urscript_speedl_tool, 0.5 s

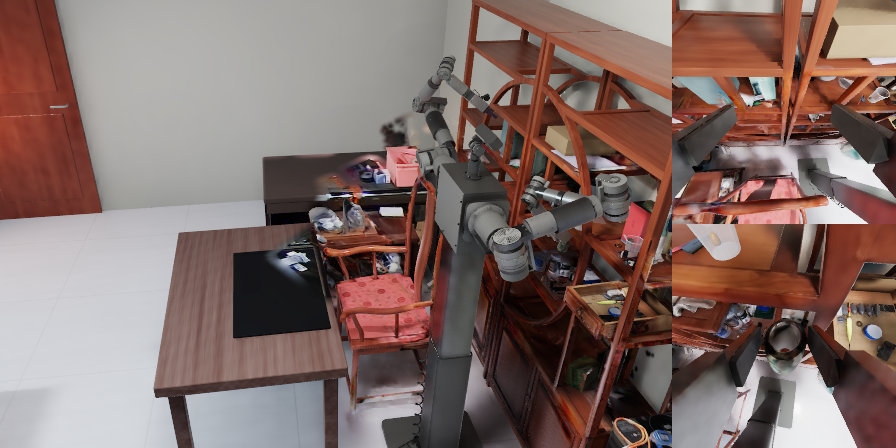R 909 1204 1970, 66 71 23, 31 2 -95, 37. L 702 877 2529, 78 62 8, 13 -3 -99, 80. Camera 1428, 0 50 87, 100 0 0

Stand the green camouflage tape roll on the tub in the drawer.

speedl(in_tool([-0.108, 0.252, 0.046, -0.57, -0.13, 0.04]), a=5) # right
rq_move(172) # right
speedl(in_tool([0.000, 0.000, 0.000, 0.00, 0.00, 0.00]), a=5) # left
rq_move(0) # left
